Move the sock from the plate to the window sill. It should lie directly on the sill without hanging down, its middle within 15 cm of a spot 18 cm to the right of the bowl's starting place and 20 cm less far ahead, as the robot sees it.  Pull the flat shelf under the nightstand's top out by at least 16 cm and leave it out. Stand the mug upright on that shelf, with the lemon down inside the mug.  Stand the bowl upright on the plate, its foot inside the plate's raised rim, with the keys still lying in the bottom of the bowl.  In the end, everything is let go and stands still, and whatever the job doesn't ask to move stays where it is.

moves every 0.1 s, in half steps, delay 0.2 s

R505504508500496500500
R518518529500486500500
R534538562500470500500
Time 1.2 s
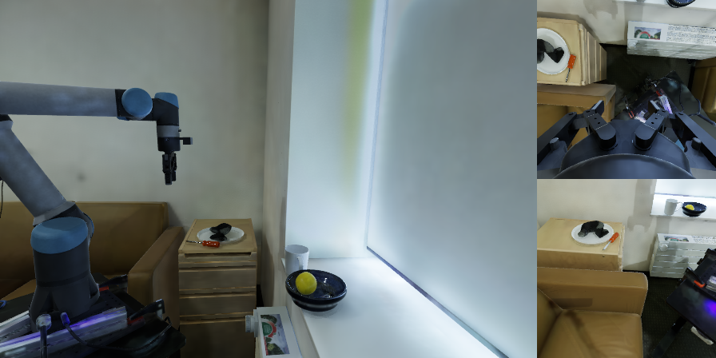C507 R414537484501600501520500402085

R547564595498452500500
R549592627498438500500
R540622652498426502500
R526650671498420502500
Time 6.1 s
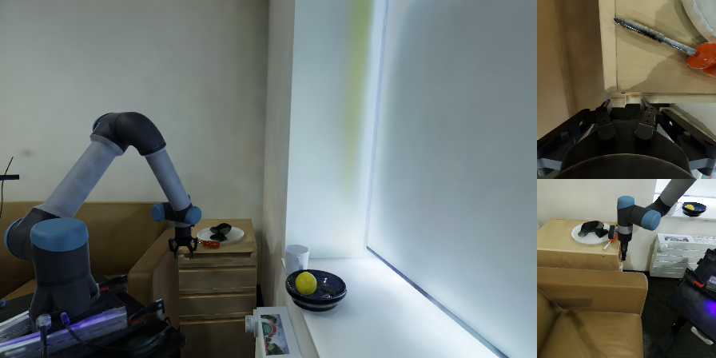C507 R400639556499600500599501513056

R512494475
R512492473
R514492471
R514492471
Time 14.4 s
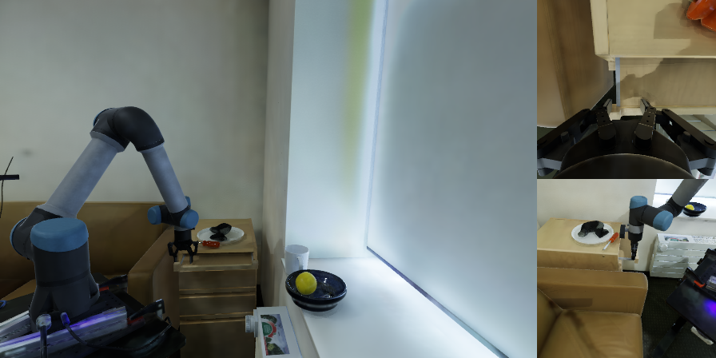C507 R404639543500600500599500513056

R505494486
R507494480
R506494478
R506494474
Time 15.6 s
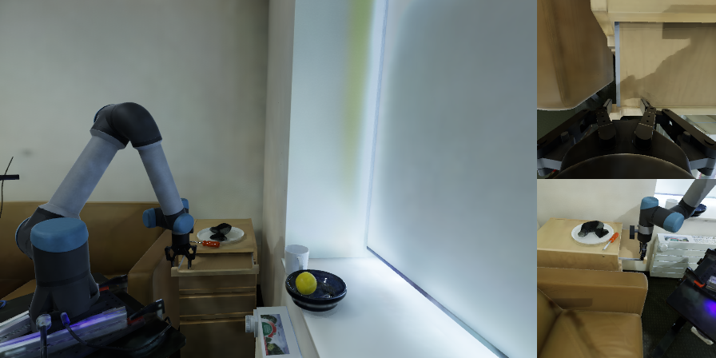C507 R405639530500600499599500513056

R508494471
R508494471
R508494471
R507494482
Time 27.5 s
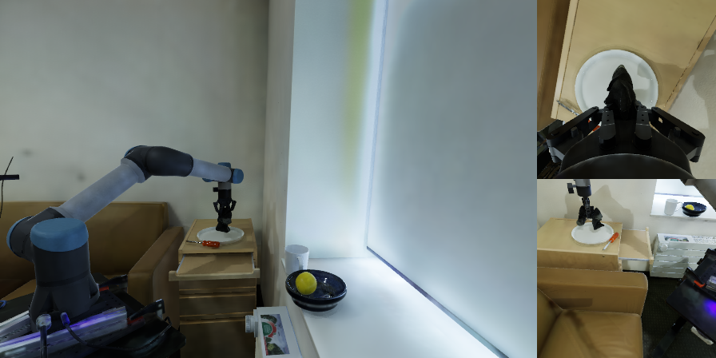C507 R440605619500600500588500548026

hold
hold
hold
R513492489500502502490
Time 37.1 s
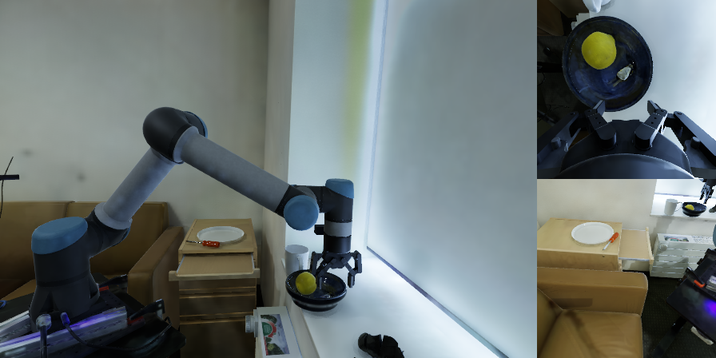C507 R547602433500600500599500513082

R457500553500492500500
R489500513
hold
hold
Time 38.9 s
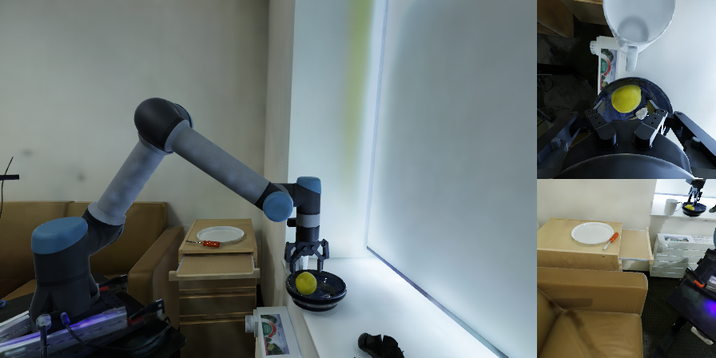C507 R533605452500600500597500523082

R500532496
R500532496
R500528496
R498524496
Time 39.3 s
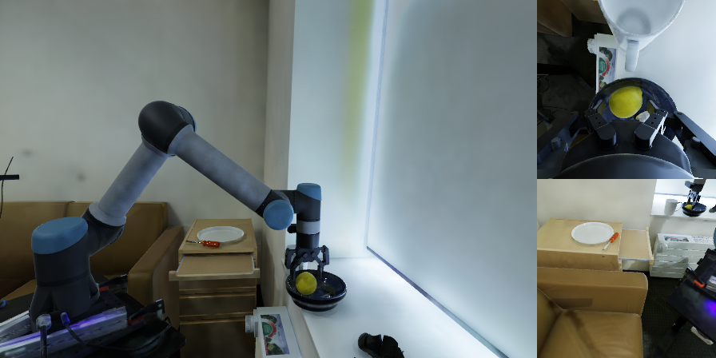C507 R533610452500600500597500523082

R498516496
R498510496
R500506496
R500504496
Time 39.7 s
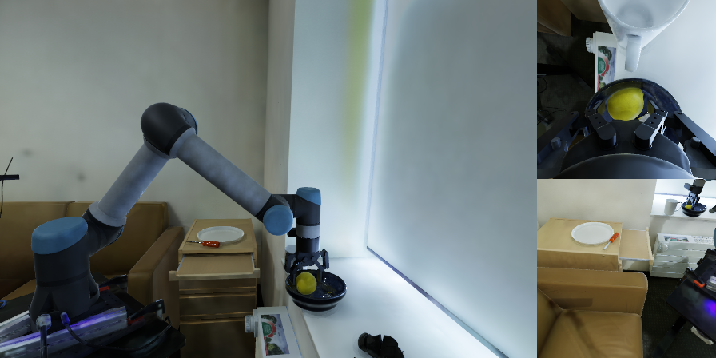C507 R533613452500600500597500523082

R500504498
hold
R500500500500500500473
R500498500500500500473
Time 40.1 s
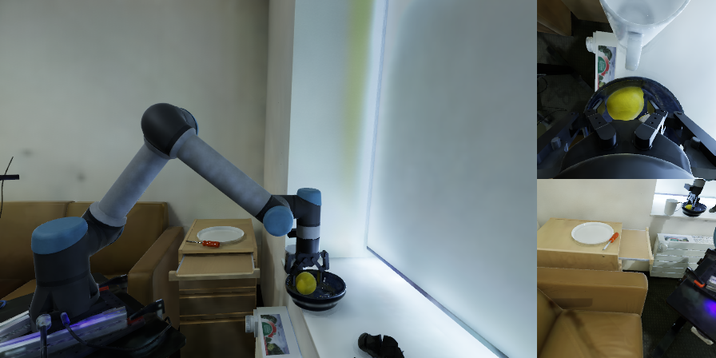C507 R533613452500600500597500523082

R500498500500500500460
R500498500500500500468
R500490500500500500473
R500484500500500500474
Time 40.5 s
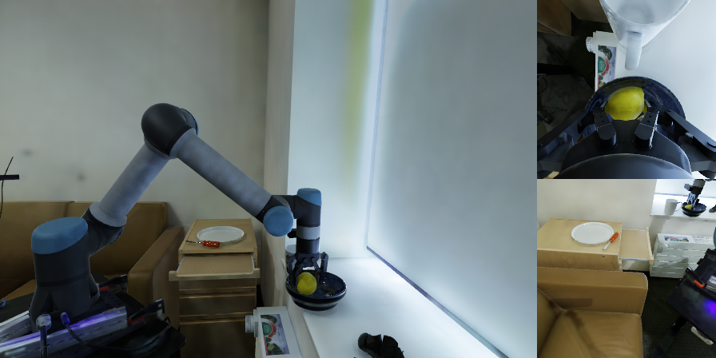C507 R533613451500600500597500523061

R500472500500500500474
R502464500
R504458500
R504456500
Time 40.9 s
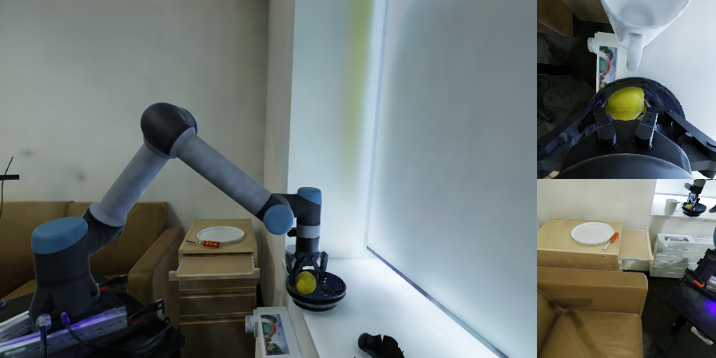C507 R533612451499600500597501523061

R504454500
R506452500
R506454500
R506454500
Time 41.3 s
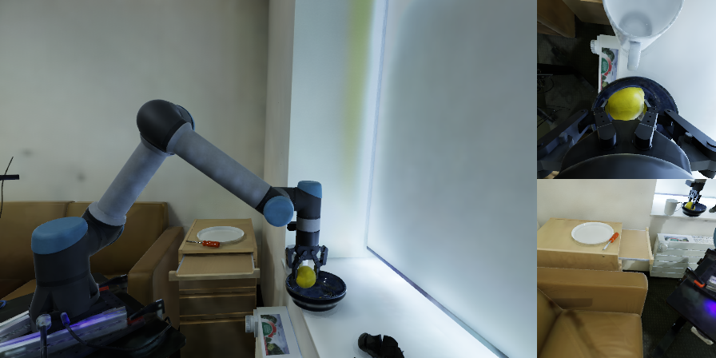C507 R532607451498600500597502523061

R506452500
R506452500
R506452500
R504452500
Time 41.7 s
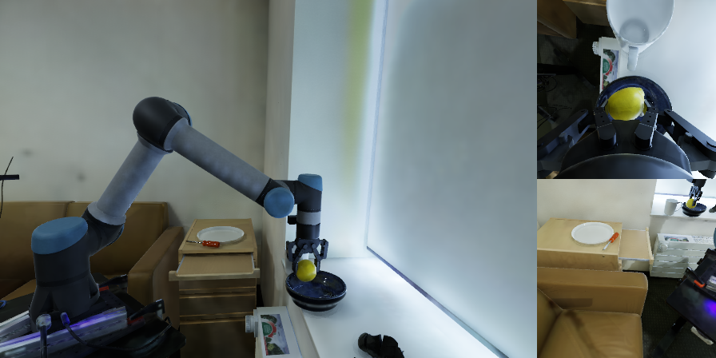C507 R533601451498600500597502523061

R506452500
R504452500
R506452500
R504452500
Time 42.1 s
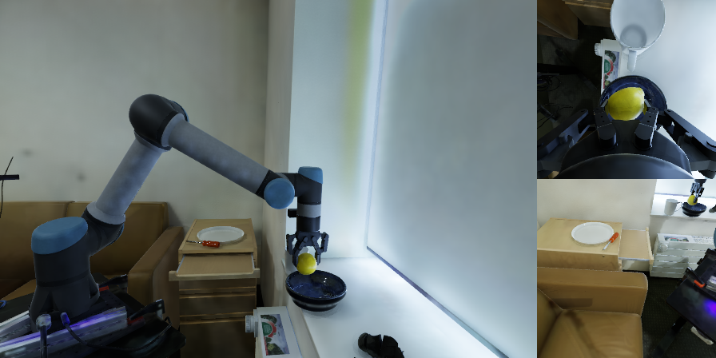C507 R533595451498600500597502523061

R506464500
R504476500
R504484500
R504484500
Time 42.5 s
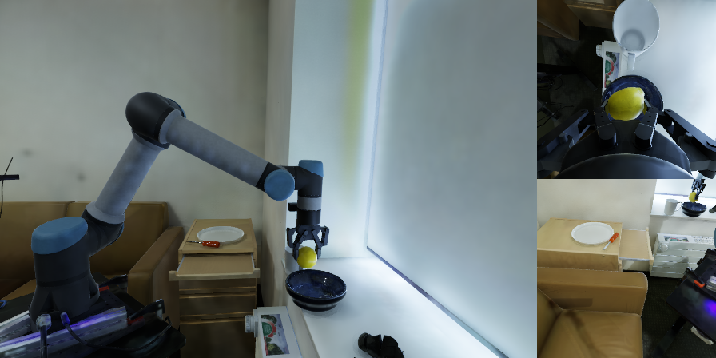C507 R533591451498600500597502523061

R504484500
R504486500
R502490500
R502494500
R500496500
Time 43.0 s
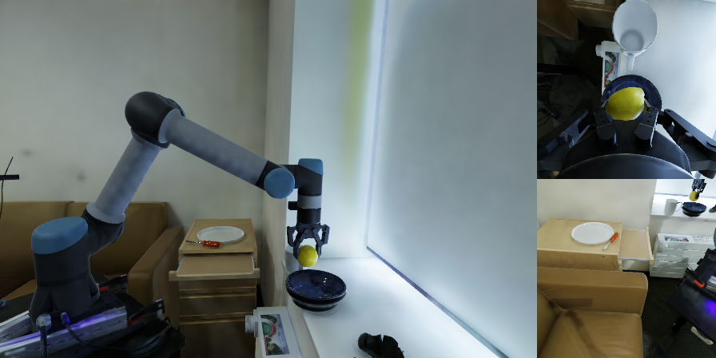C507 R533589451499600500597501523061

hold
hold
hold
R499492570500496500490
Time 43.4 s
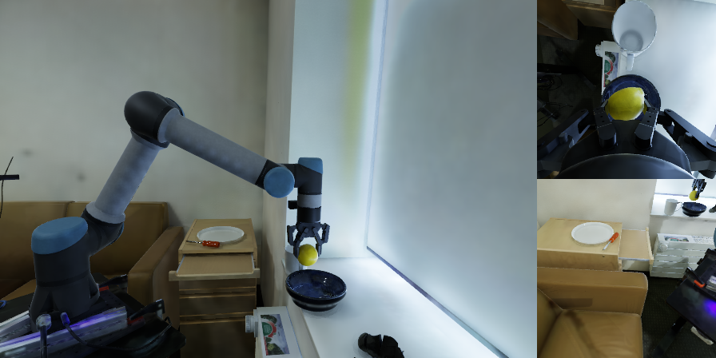C507 R533589451500600500597500523061

R484476704500488500490
R472470761500484500490
R474486678500490500490
R488502557
R498510502
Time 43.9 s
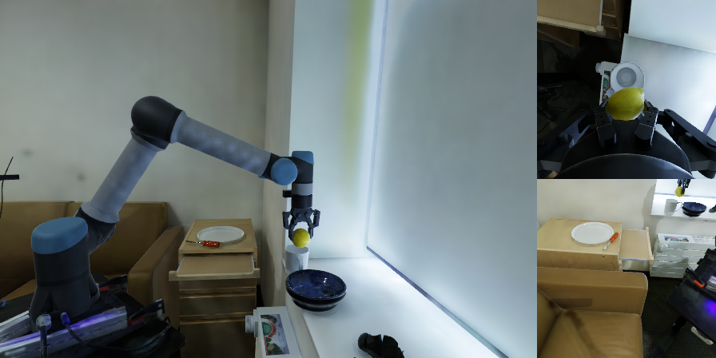C507 R531584482500600500596500529061

R498508502
R498508502
R498508502
R498508502
R498506502
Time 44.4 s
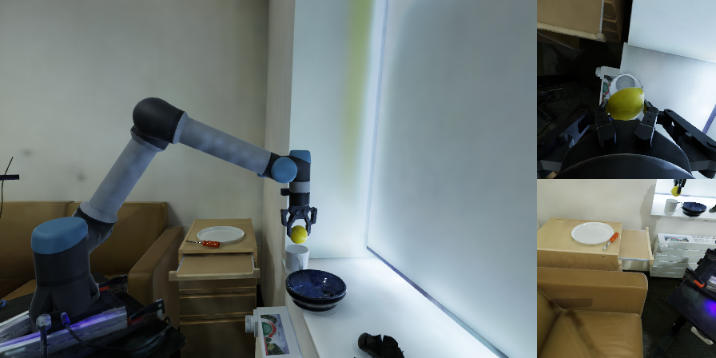C507 R530584485500600500596500530061

R498504500
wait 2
R498510506
R497520510
R495528512
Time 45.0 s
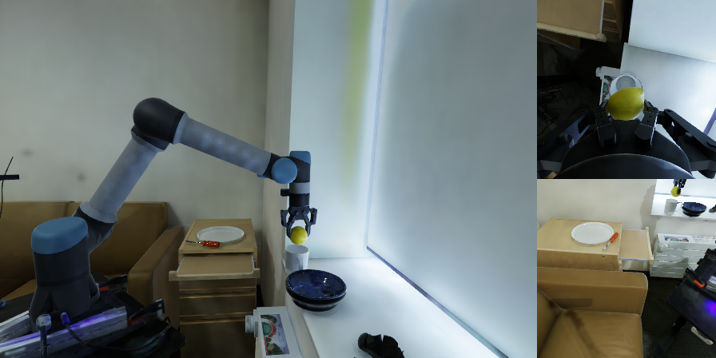C507 R530585486500600500596500529061

R495530512
R497530508
R498532506
R498532502
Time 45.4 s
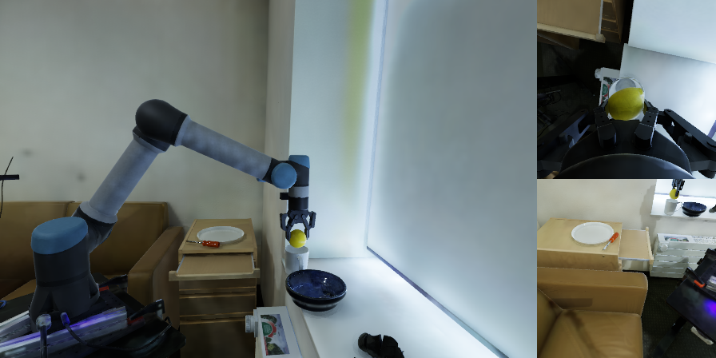C507 R529589488500600500596500530061

R498534502
R498528500
R500522500
R500512500
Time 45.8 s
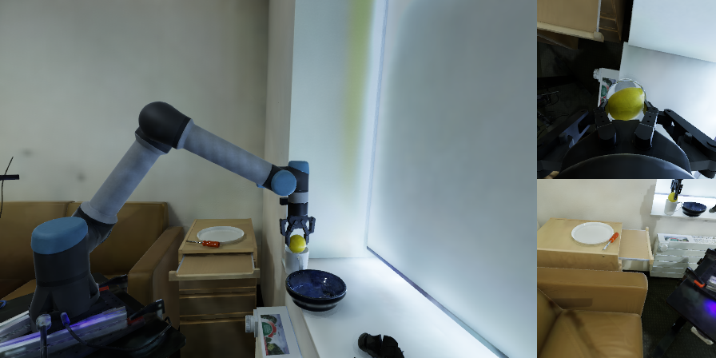C507 R529594488500600500596500530061

R500508500
hold
hold
R498502500500500500515
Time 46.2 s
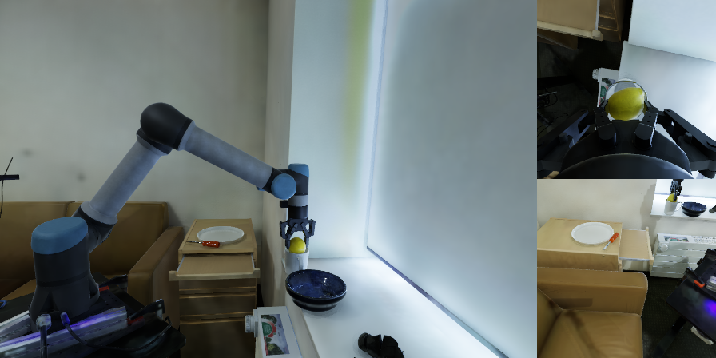C507 R529596488500600500596500530061

R498502500500500500515
R500502500500500500515
R500500500500500500511
R494496498500500500493
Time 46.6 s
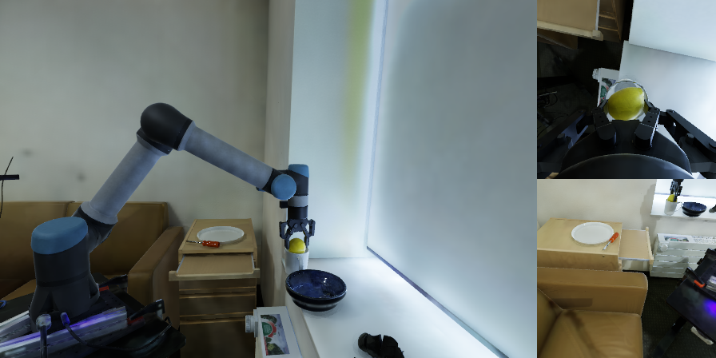C507 R529597488500600500596500530070

R488490497500500498493
R480484493500500498483
R478478494502500496489
R475474492502500496480
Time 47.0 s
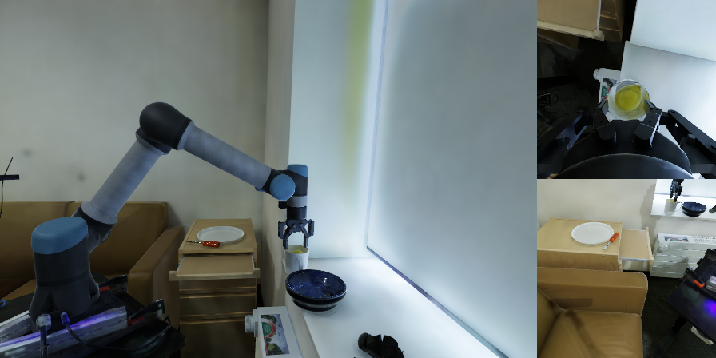C507 R527597488500600500596500530069

R475474492502500494489
R475472490502500496480
R475474490502500496489
R477472492502500496480
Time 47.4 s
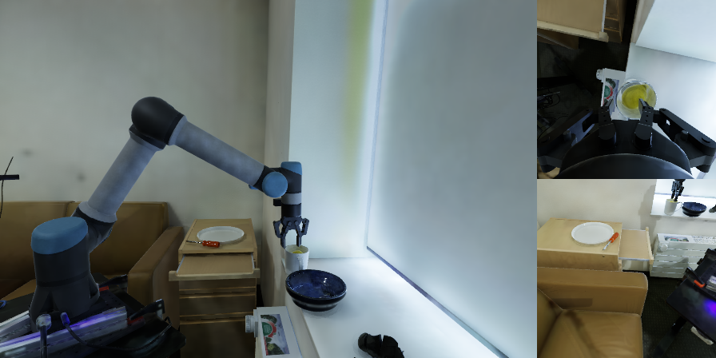C507 R523594487502600501596498530049

R477474492502500494489
R485478493500500496490
R494484494
R502490498
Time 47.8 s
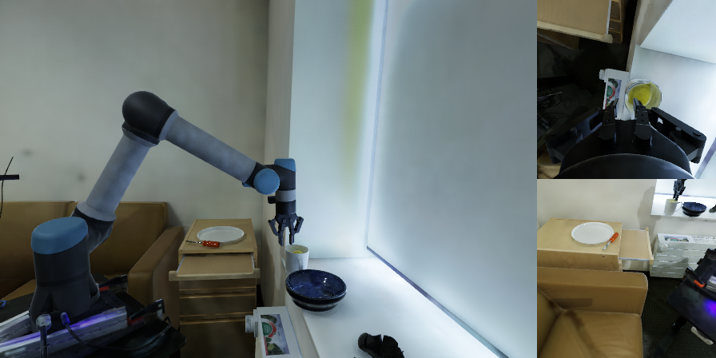C507 R518591486504600501595496530029

R502492500
R502492500
R502492500
R502494500
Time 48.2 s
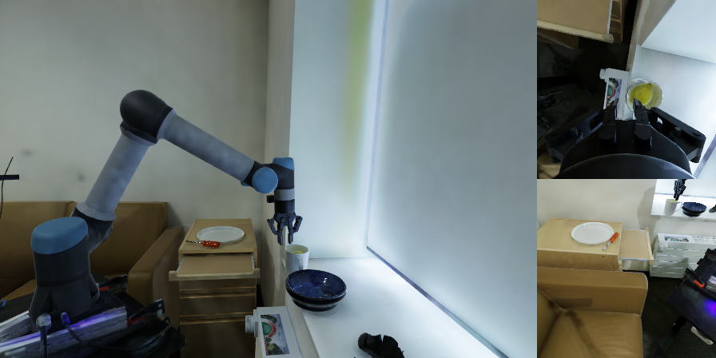C507 R518590485504600501595496530028

hold
hold
hold
R500508498
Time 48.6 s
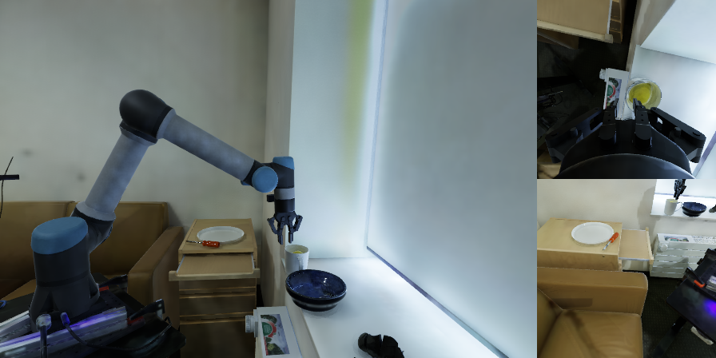C507 R518590485504600501595495530028

R502516498
R502526498
R502532500
R500536498
R498538498
R498540498
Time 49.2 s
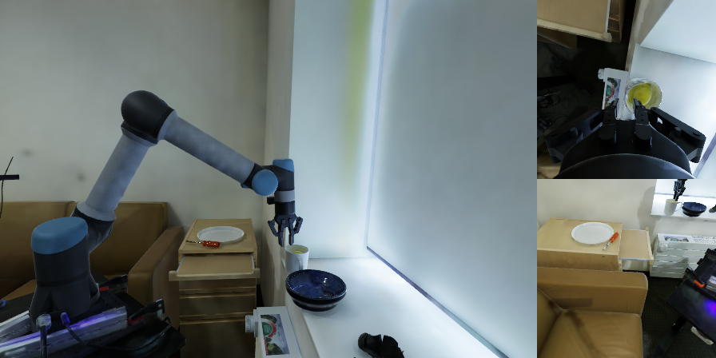C507 R519592485505600501595494530028

R498540498
R498540498
R498538498
R498534498
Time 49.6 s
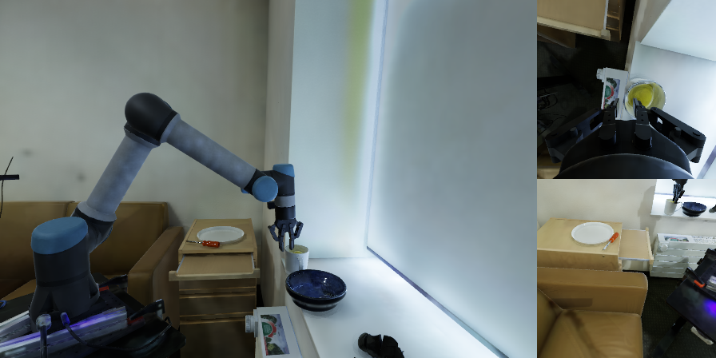C507 R519597485506600501595494530028

R498530498
R496524498
R496518498
R496512498
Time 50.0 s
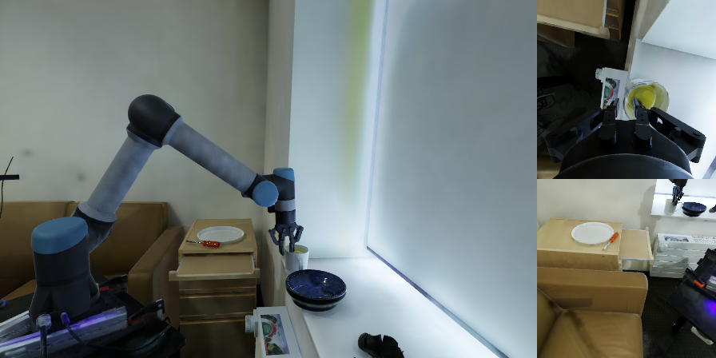C507 R519600485506600501595494530028

R496512498
R496510498500500502494
R496508498500500502494
R496504498500500502472
R496502498500500500478
